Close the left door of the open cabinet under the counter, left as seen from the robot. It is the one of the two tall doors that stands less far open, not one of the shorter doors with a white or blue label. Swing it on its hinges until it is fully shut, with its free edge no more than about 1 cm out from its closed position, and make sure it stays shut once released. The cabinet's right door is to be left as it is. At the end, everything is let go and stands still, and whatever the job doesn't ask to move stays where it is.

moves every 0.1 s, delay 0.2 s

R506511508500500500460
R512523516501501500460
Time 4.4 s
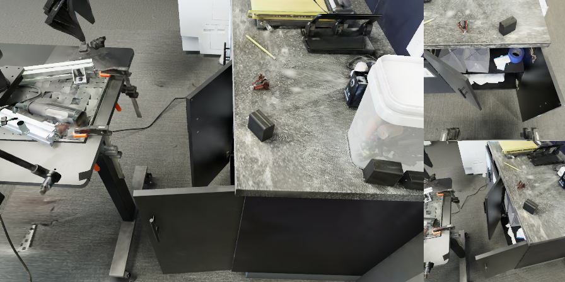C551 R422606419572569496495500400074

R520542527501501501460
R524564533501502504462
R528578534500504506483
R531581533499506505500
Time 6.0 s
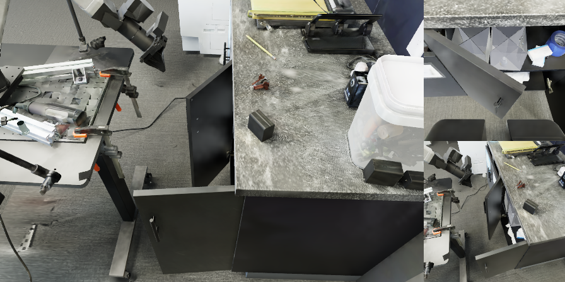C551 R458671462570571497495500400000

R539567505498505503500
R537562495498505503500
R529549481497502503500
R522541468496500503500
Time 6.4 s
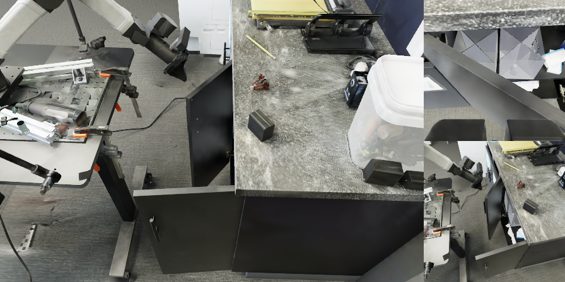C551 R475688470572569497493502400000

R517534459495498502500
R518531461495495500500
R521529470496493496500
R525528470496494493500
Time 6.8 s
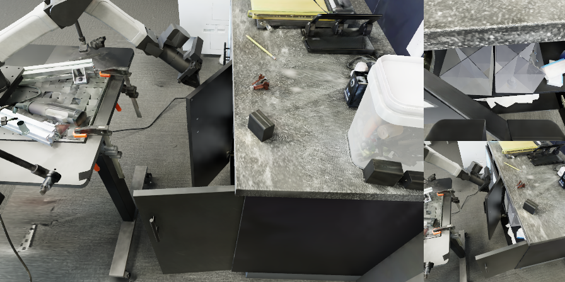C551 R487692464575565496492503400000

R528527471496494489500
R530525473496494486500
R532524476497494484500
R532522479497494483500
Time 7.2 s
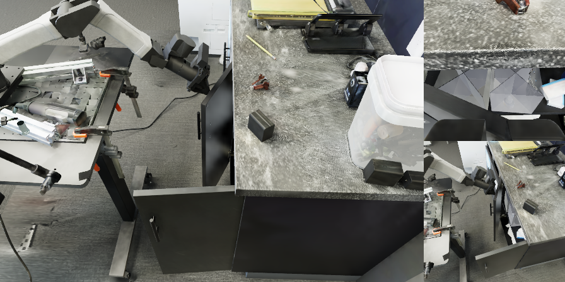C551 R497694458583556499498502400000

R529521483498495485500
R524521486498495488500
R517521489498496492500
R511521490498497495500
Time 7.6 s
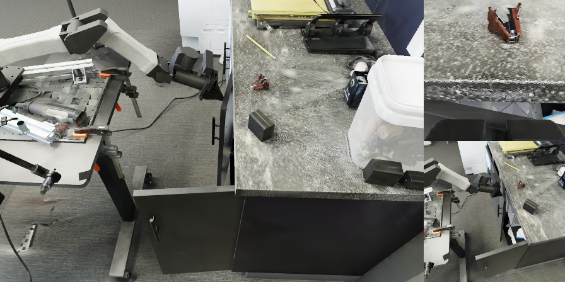C551 R510694453592539504503502400000

R506522491498498497500
R503524493498498499500
R499527493
R497529494498498502500
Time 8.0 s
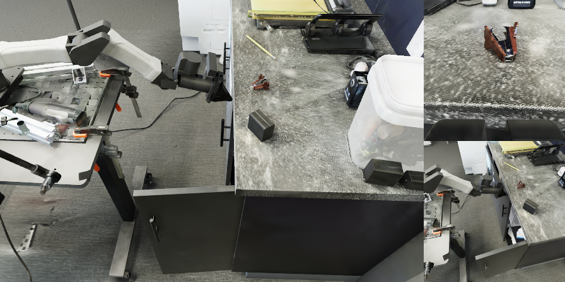C551 R516693452595530505505502400000

R493531493498499504500
R491533493498499505500
R489535493498499506500
R489535494498499506500
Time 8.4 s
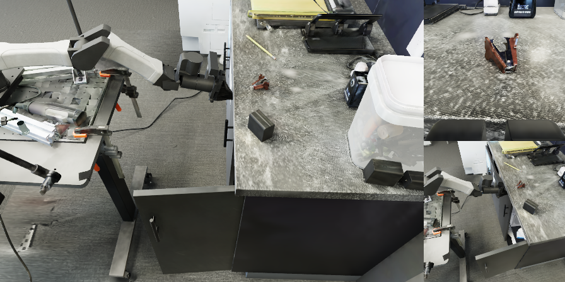C551 R519691452596526506506501400000

R489535494498499506500
R489535494498500506500
R490532494498500505500
R492523495499500504500
R497510498
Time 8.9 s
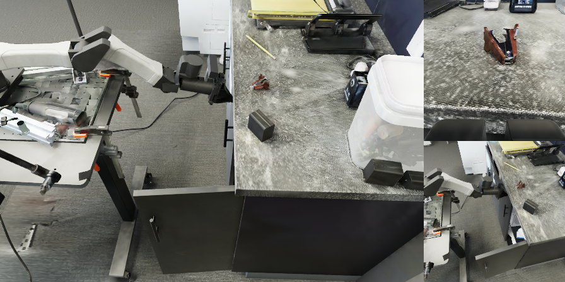C551 R517696451596528506506501400000

hold
R501496502
R501496502
R501496502
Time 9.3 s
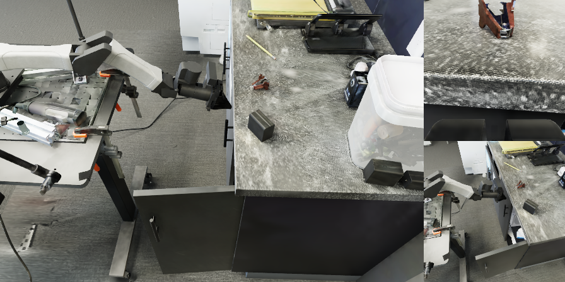C551 R516701450595531506506500400000

R501496502
R501496501
R501496501
R501496502
R501496501
R501496501
R498494502
R495491502500500501500
R489485502500500503500
R488473502500500502500
R487456504500500500500
R488444506501500498500
R483441508501500499540
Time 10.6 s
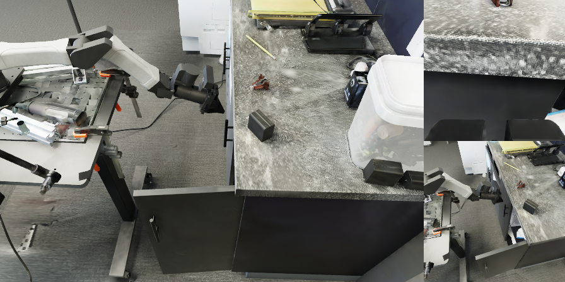C551 R508705449591541505506499400000

R478445510501500500540
R481459510501501500540
R487472508502501499540
R491484505502502500526
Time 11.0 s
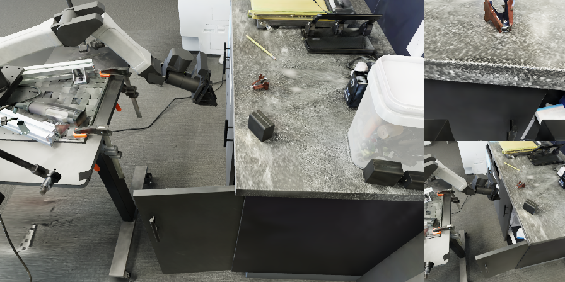C551 R501692450589545506508499400038

R489491501501502501516
R489490500
R491485501501502500500
R497481502501502499500
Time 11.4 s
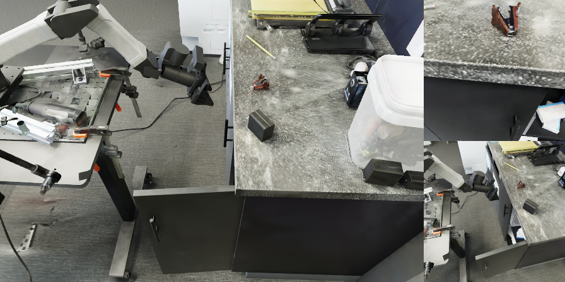C551 R497690451588547507509499400075

R501480502502502497500
R501482502502502498500
R500485502501502498500
R499486502501502498500
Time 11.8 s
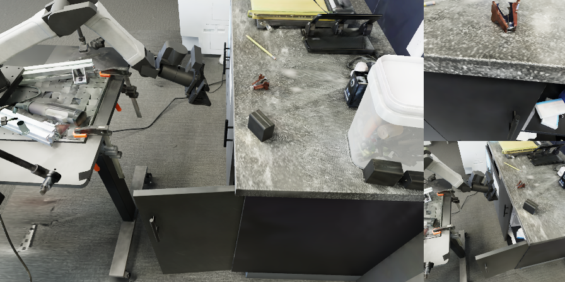C551 R496690451587548507509499400074

R499486502501502498500
R500487502501502498500
R502490501
R501496499
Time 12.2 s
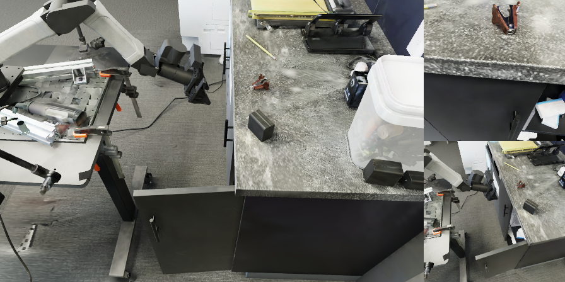C551 R495688451587548507509500400074

R500501497
R499503497
R500502498
hold
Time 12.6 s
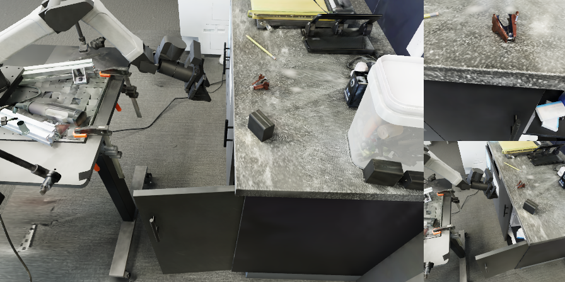C551 R496686452588547506507500400074

hold
hold
hold
hold
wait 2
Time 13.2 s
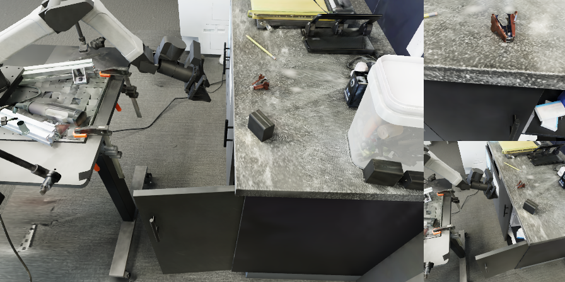C551 R496686452588547506507500400074

hold
hold
hold
hold
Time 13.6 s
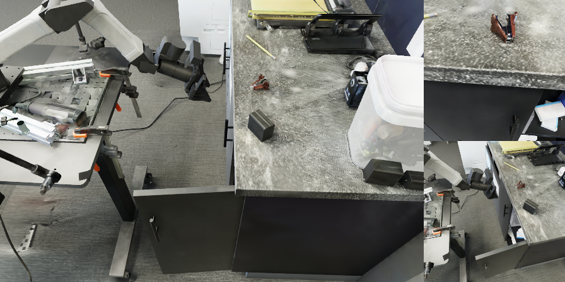C551 R496686452588547506507500400074

hold
hold
hold
hold
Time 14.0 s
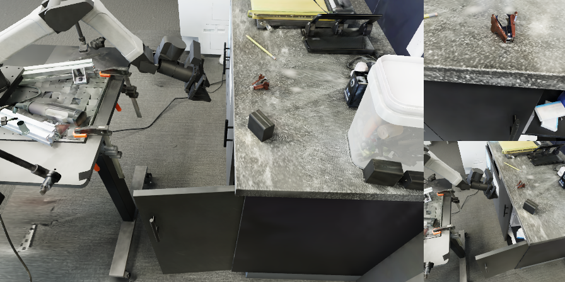C551 R496686452588547506507500400074

done
